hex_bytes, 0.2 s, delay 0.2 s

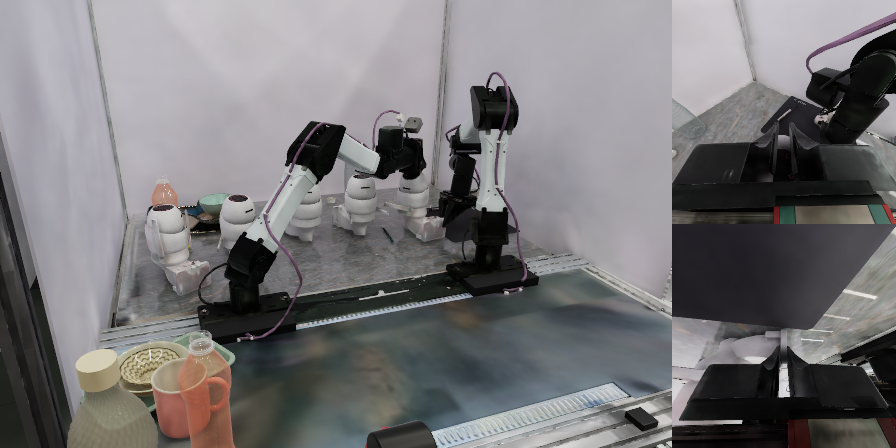R 327 537 1384, -14 98 -13, 54 -3 -84, 10. L 256 379 1470, 60 1 80, 80 -2 -60, 16. Camera 584, 0 37 93, 100 0 0

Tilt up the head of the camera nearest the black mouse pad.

800800800800800800FF58248018228048257FAD12
